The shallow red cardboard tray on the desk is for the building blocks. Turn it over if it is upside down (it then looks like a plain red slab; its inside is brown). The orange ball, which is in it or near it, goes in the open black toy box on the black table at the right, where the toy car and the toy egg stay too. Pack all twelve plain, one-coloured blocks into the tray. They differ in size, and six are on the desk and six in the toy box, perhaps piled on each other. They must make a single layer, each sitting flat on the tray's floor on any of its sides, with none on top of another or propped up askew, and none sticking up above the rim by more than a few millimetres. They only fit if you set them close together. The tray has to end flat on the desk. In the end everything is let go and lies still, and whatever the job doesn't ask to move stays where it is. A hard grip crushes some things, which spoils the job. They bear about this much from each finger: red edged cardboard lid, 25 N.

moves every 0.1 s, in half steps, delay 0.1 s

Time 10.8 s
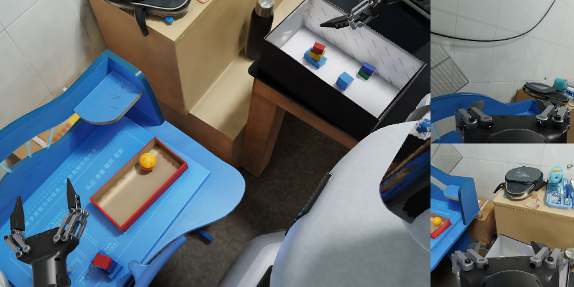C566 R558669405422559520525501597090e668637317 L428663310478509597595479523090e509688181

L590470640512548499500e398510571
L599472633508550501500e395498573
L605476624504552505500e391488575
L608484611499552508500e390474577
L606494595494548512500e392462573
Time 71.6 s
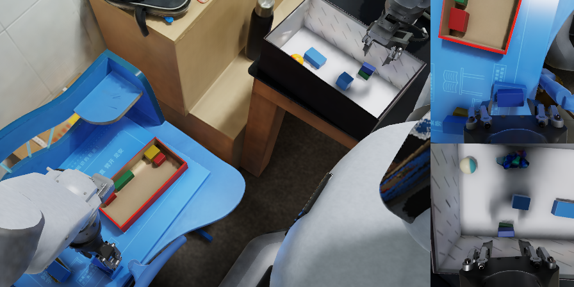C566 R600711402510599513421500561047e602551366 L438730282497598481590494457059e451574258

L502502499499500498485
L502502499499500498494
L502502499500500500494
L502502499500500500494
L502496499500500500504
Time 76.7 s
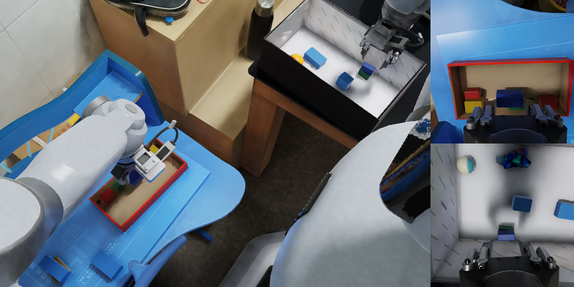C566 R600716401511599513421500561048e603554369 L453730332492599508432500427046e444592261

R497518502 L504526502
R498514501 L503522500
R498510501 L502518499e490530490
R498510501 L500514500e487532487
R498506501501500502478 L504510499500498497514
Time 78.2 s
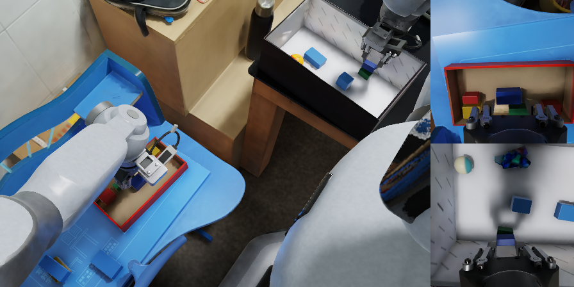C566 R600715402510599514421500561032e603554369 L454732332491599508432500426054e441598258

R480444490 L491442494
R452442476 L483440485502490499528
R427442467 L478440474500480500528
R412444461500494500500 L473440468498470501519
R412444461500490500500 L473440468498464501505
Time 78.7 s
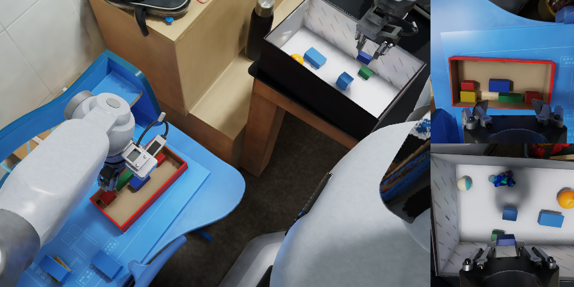C566 R589701397511599513421500562032e599544357 L450717327491599506441500420078e440591249

R411442460500488500500 L472440466498462501500
R412442461500486500500 L472440466498462501500
R418446465500486500500 L473446471500462503500
R426452469501486502500 L475450474500462503500
R447466480501488502500 L484464479500470500500
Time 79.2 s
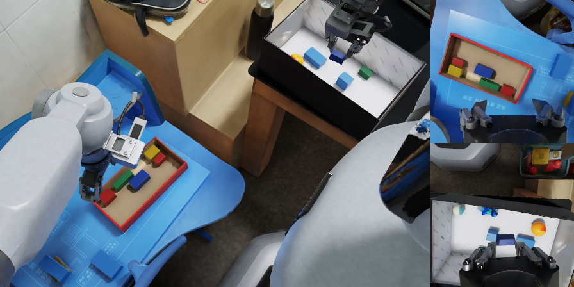C566 R568687387510599514415501553032e595536345 L443703319488599500472497404081e441583240

R466478486500490500500 L489476489500476500500e508478491
R484488492 L495488494500486500500e507484500
R495496496 L494494499
hold
hold
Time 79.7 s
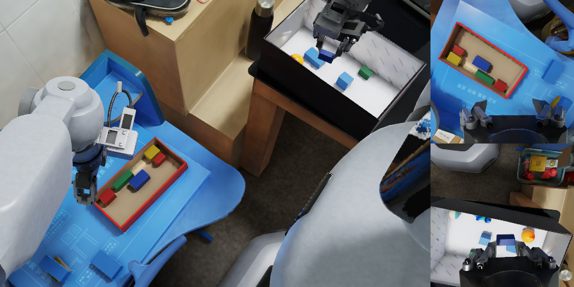C566 R562683385509599515413500549032e594535341 L441699316488599499486497401081e442580238

hold
L499506496499496498500e500500500
L498520484498484494500e500498503
L493540470497470490500e502498506
L480554455494456489500e503496510
L465560444494444492500e504496512
L447562434492438496500e505496514
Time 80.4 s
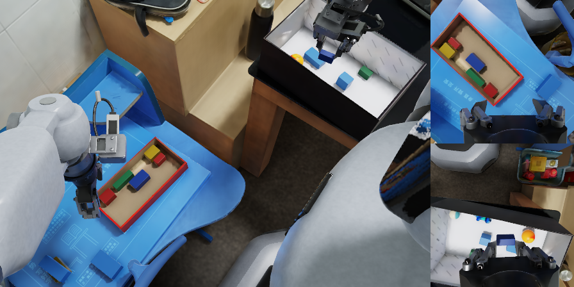C566 R562683385509599515413500549032e594535341 L439708310497600495512495401081e442580240

L432560424491434502500e504496515
L420554418490432507500e504496515
L412546411490434510500e504496515
L410534412491440514500e505496514
L417522418489450516500e504496512
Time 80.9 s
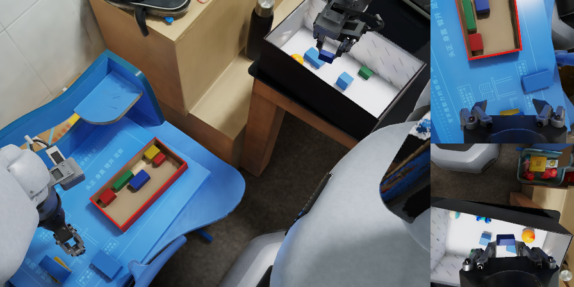C566 R562683385509599515413500549032e594535341 L422721291500599487567491427081e443579243

L436512433491464514500e503498510
L460506460494480509500e502498506
L485502484497492502500e500500503
L494500499
hold
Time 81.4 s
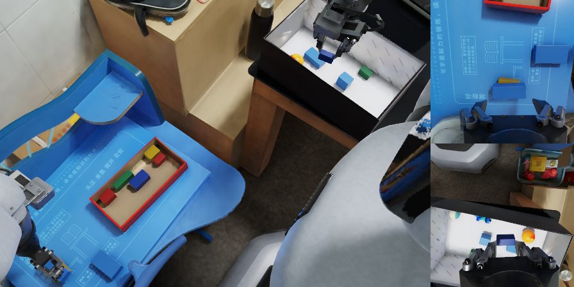C566 R562683385509599515413500549032e594535341 L410724279495598482583494445081e444578245

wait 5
R497500502499498498500e497500502
R489502509501490494500e483502511
R475506519503480490500e464506522
R461510525502470486500e448510534
R445516527502460483500e434516543
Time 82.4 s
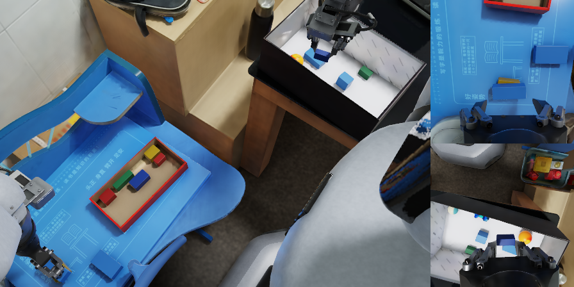C566 R558684386512598516408505539032e589536344 L411724279495598482583494445081e444579245

R424524523502452483500e420524551
R405536514499448483500e413536557
R386548502498444484500e405548563
R369558487496442488500e400560564
R356568464493442490500e402572563
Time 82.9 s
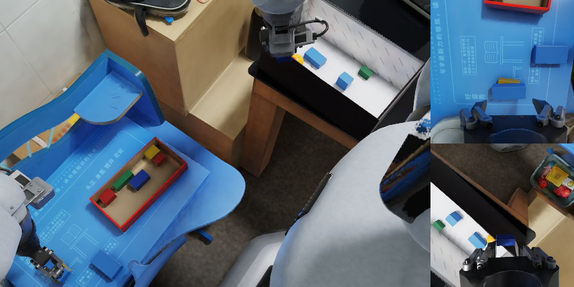C566 R536692389518595524402520494032e568545358 L411724279495598482583494445081e444579245

R351576443491444494500e405584560
R348580423488446501500e410594556
R351578407486450505500e420600551
R358572397485458507500e428606545
R367564392484466509500e436608539
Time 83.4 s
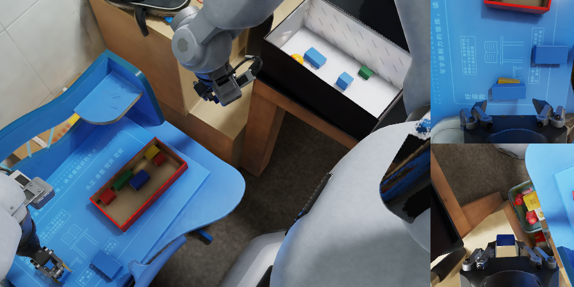C566 R499711371508597522418519446032e546567372 L411724279495598482583494445081e444579245

R379554394484472512500e447604530
R396544401486478511500e460598523
R416534416487484510500e468588517
R432524431487490510500e479570511
R451516452490494507500e486552508
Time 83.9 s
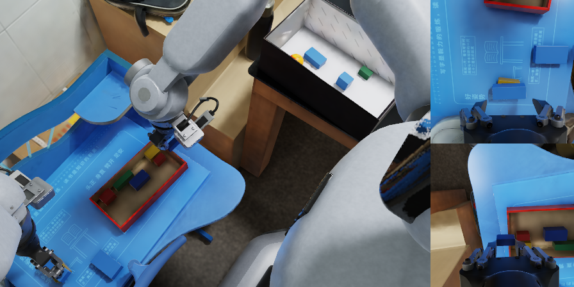C566 R473722347495599511431505428032e534590378 L411724279495598482583494445081e444579245

R472510473495496504500e491532504
R488506491e497514502
R497502500
hold
hold
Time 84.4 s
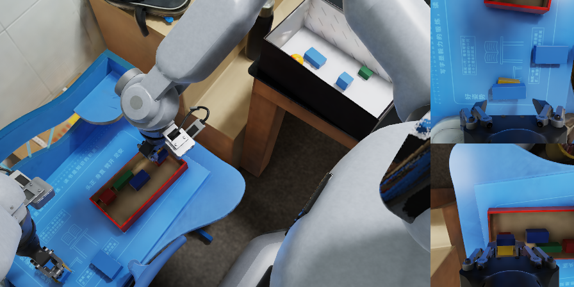C566 R468724342492599508433501426032e532597379 L411724279495598482583494445081e444579245

hold
R500512503
R501524502
R503530500
R503532500
R501526502e500532507
R503526500e503534510
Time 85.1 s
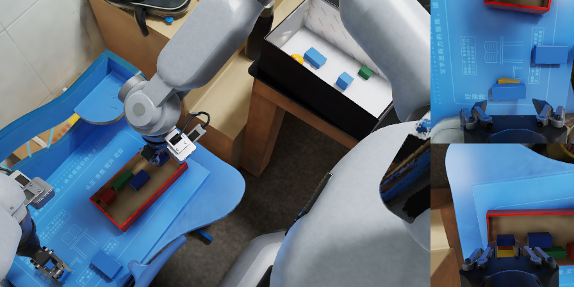C566 R468729342492599508433501426032e531600379 L411724279495598482583494445081e444579245

R500528497
R500522500
R498516501
R500514503
R501510502500502500514e505518506
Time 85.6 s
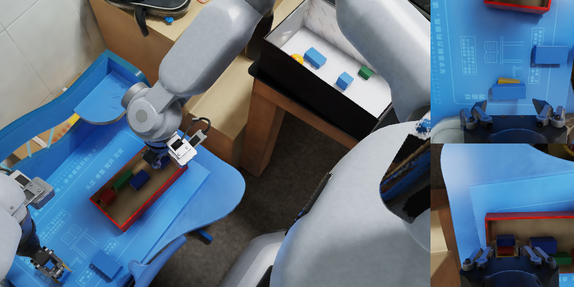C566 R468734342492599508433501426032e531605380 L411724279495598482583494445081e444579245

R501504502500502500507e505514506
hold
hold
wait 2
R498490501
R498480501
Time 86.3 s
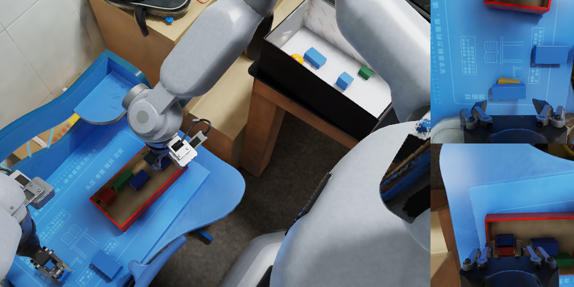C566 R468735342493599508432501426039e532607381 L411724279495598482583494445081e444579245

R501454504
R505436504
R527430515501508502500
R553434523501518502500e564464531
R572442528500526500507e577470534
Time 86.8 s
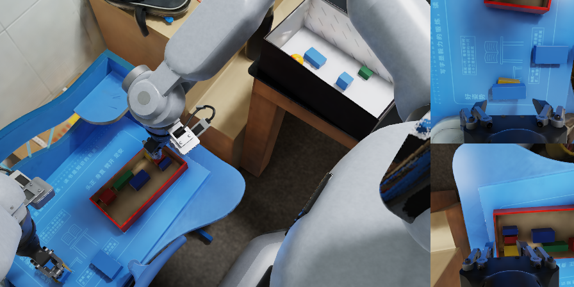C566 R470724344492599508430501429039e536600383 L411724279495598482583494445081e444579245

R578446526500532500507
R580446529503534500506
R579446528503534500500
R580448529500534500500
R579448530500534500500
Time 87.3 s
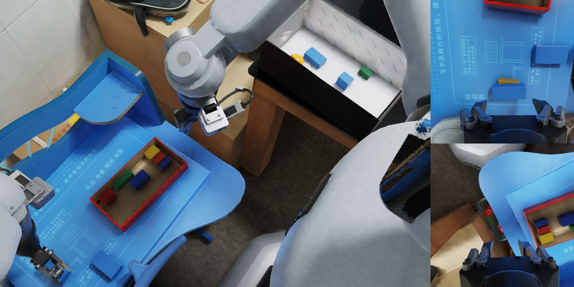C566 R492708354496599512410501456046e559592391 L411724279495598482583494445081e444579245

R579448530503534500500e589462505
R579448530503534500500e589458498
R581448534502536499500
R578448533500536500500
R577448532501534502500
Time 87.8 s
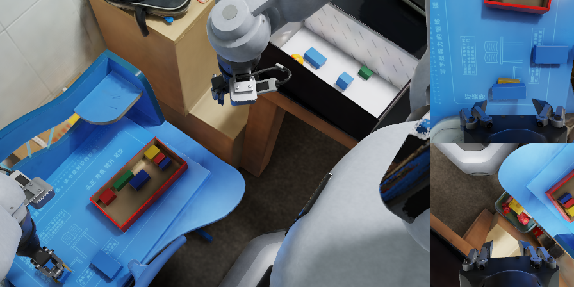C566 R512694363500599514401502489046e584585392 L411724279495598482583494445081e444579245

R577450532503536500500e600472476
R577450529503536500500e597470469
R578446536503536500500
R577448532501536502500
R573448533502536503500e600502459
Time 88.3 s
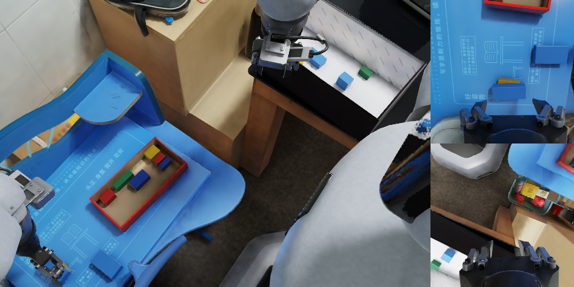C566 R532681372506599515403502523046e610583386 L411724279495598482583494445081e444579245

R566454527501536502500e579466445
R562458528503536500500
R543472523503530500500
R527482515501524502500e520468467
R513492507500514500500e507472480
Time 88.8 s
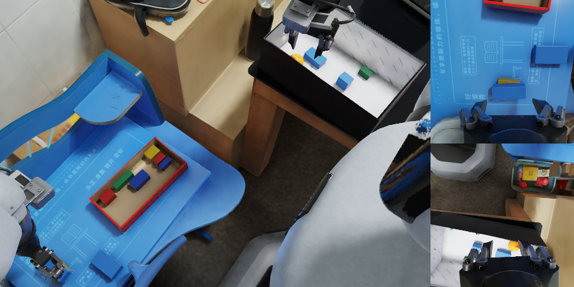C566 R547671378509599514414501550046e627580376 L411724279495598482583494445081e444579245

R505496506
hold
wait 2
R502506503e499496498
R507522512e496492498
R514542522499500496500e490486497
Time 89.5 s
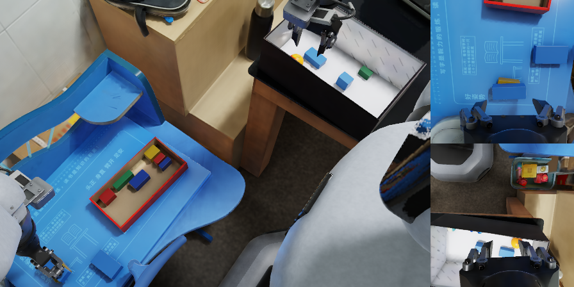C566 R548672380509599514416500554046e628576374 L411724279495598482583494445081e444579245

R526564531496500495500e485478497
R540582535495502494500e482474493
R558592536495506494500e480472493
R572598538494508495500e478468491
R589600538495512496500e476468491
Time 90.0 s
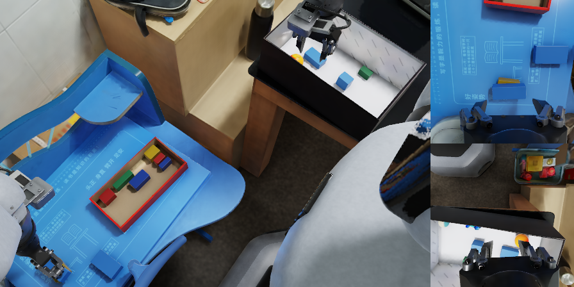C566 R556691388511599511416503555046e624570372 L411724279495598482583494445081e444579245

R604594537498514497500e474468489
R616582530499516498500e473468491
R622568528500518500500e473470491
R621552526502518499500e474474492
R614538524506518498500e475478494
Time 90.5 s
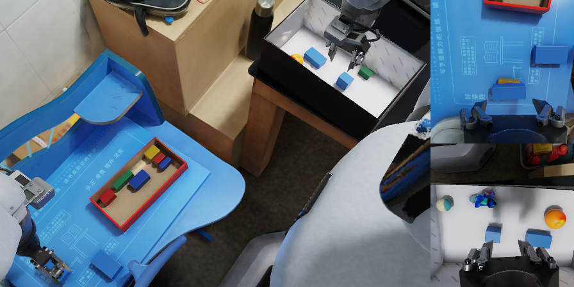C566 R581712398511599509424502565046e617562370 L411724279495598482583494445081e444579245

R599524520506516498500e478482494
R579512510503512498500e484486495
R549504508503508500500e490492497
R518502501e496496498
R504502499
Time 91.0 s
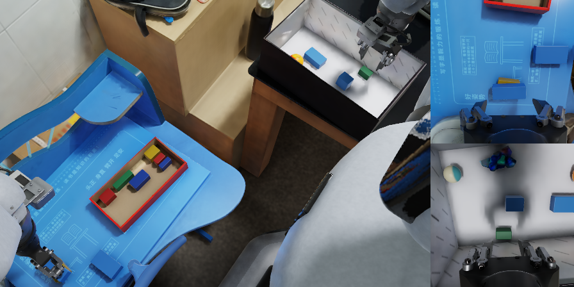C566 R600716402512599512431500573046e613558369 L411724279495598482583494445081e444579245

hold
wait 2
L502512499
L502526499
L502536499
L502538499
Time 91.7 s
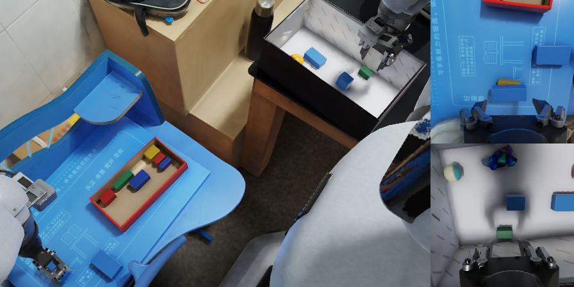C566 R600716402512599512431500573046e613558369 L411727279495598481583494445081e443580246

L502528499
L503520500e502506516
L500508503503500500478e504500515
L499502498500500500478
L499500496500500500485
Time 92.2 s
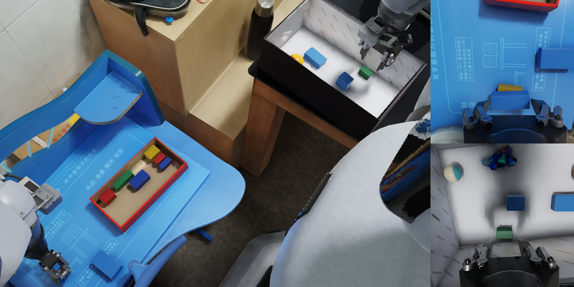C566 R600716402512599512431500573046e613558369 L411732279495598482583494445070e442584248

L500500500500500500494
L499500498500500500494
L499500498500500500493
L500494500
L500490500500500500504
L498476501
L500466500500500500490
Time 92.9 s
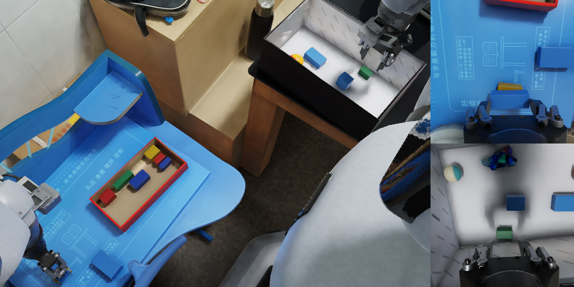C566 R600716402512599512431500573046e613558369 L411731279495598482583494445066e443582248

L503454510
L511452517500500500504
L523468533500510500500
L534484544502520499500
L542496548502530499500
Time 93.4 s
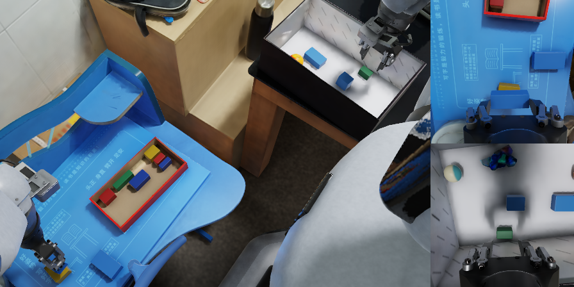C566 R600716402512599512431500573046e613558369 L414722284495598482581494441066e446576249

L538500549502536499500
L540502550502540499500
L539502548502540499490
L540502550503538498504e500504507
L538500549503538498500e496510501
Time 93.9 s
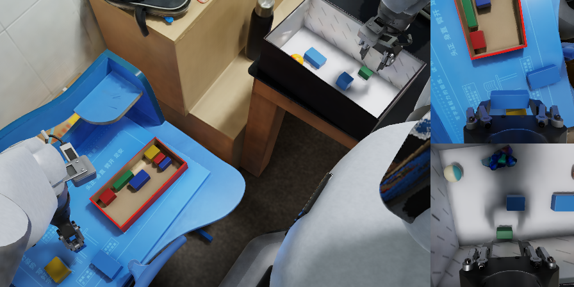C566 R600716402512599512431500573046e613558369 L423722296490599486557494418066e450574256

L544504547502538496500
L545504546500538497500
L544504547502538499500e499512511
L541504547503540498500e491516502
L539506538502538496500
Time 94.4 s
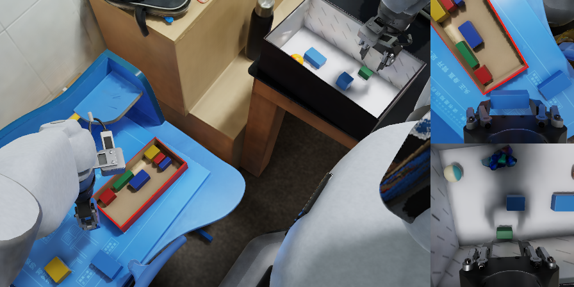C566 R600716402512599512431500573046e613558369 L432722308487599492525495403066e450575259

L530506530502538499500
L523506523502538499500e488514491
L517504515500538497500e481518479
L515504513504536495500
L515504513503536498500
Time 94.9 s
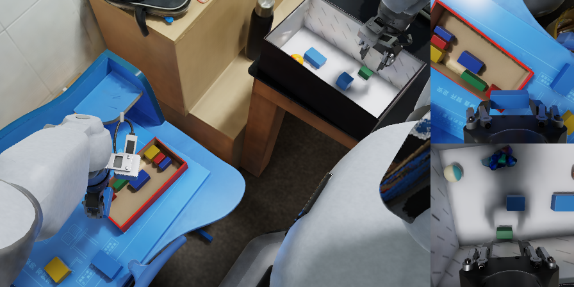C566 R600716402512599512431500573046e613558369 L438723315487599498489497401066e448578258

L513504510502538499500
L511502511502538499500e488512484
L509502511502536499500e483516478
L514506512502536496500
L513504507500522497500
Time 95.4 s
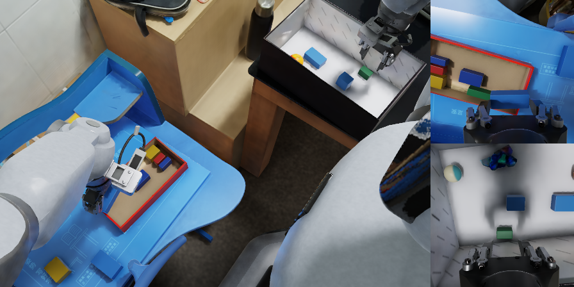C566 R600716402512599512431500573046e613558369 L440724318489599504456499410066e446579255

L508504504502520499500
L509504508502532499500e488514484
L508504504502522499500e485518481
L508504507502514499500
L509502508502520499500
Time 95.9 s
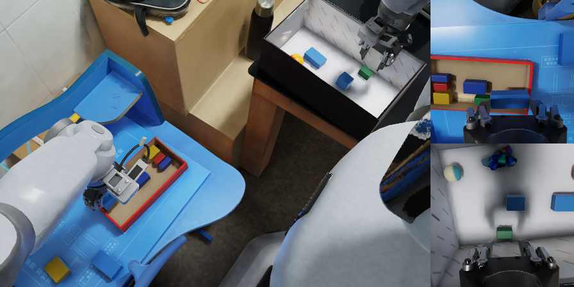C566 R600716402512599512431500573046e613558369 L442724319491599507438500422066e445581253

L508502507500514497500
L503502500499504498490e495508494
L500502503500500500504e495508494
hold
hold
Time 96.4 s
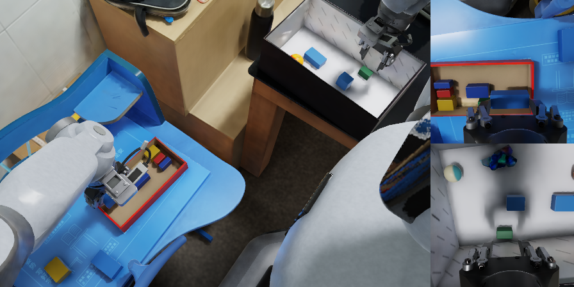C566 R600716402512599512431500573046e613558369 L443725320493599508432501427066e444583253

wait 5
R500506500 L502510499
R502514499499502498500 L502522499
R502522499 L505528496
R502524499502504499500 L503530498
R502520499 L503526498e489528499
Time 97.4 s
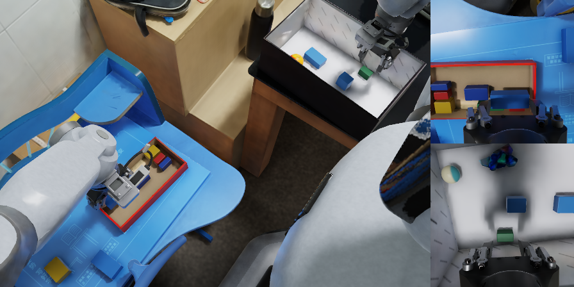C566 R600720402513599511432500574046e613561371 L443729320492599508432501426066e443585253

R500518500 L503526498e488530494
R501518502 L504528499
R501514502 L503522500
R501508502 L503516500
R500508503 L503514500
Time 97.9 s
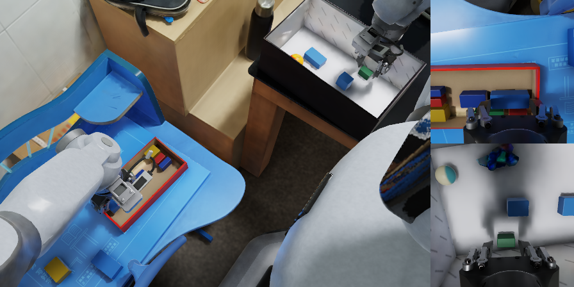C566 R600724401513599512433500574046e615565374 L443735320492599508432501426066e441591254

R501504502500500500478 L502508499500500500514
R501502502500500500478 L502504499500500500506e495510494
R501500502500500500485 Le495508494
R503500500500500500494
R503500500500500500494
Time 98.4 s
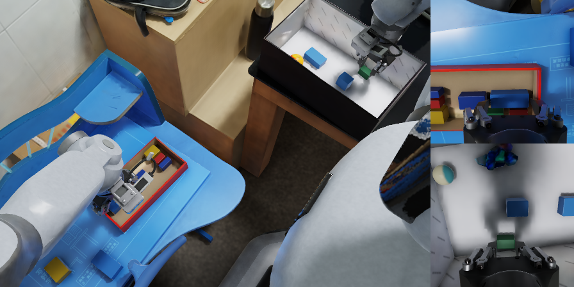C566 R600725402513599512433500574031e615566375 L443736320492599508433501426073e441593253

R503500500500500500494
R503498500500500500504
R503494500 L500496500
R500490500 L500492500
R497480500 L498482501
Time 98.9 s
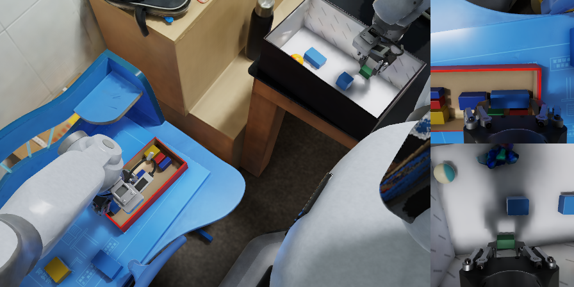C566 R600724402513598512433500574031e615565374 L444736319492599508432501426072e441593253

R498474497 L500474500
R498468497 L500468503
R496464495 L500466503
R490462493 L499466498503508500506e498484474
R486464491 L498466494503518500506e497482467
